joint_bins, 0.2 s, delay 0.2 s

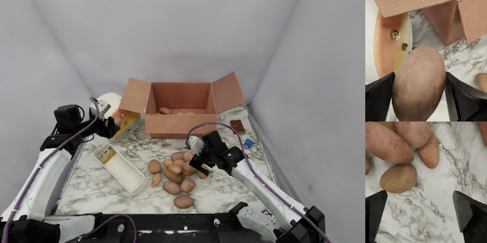R joints 29 66 55 -45 -2 -31, 248 -183 161, 47 30 -83, 80 -55 25, 92. L joints 1 76 73 -26 28 20, 389 249 286, 78 -44 -45, -54 -84 -10, 66. Camera -59 -59 851, 62 -3 -78, -5 -100 0

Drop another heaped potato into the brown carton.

130 126 124 129 129 126 254 117 136 143 124 117 121 68
